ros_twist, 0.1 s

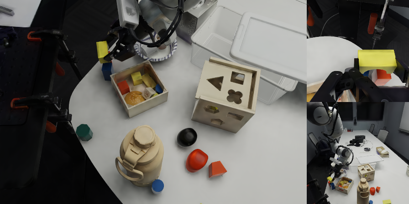R 328 75 115, -77 -7 -64, -12 99 4, 60. Camera 432 -387 663, 4 45 -89, 100 -7 1

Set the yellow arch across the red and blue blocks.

twist: {linear: {x: 0.000, y: 0.002, z: -0.048}, angular: {x: -0.01, y: 0.02, z: -0.01}}
gripper: {position: 0.021}
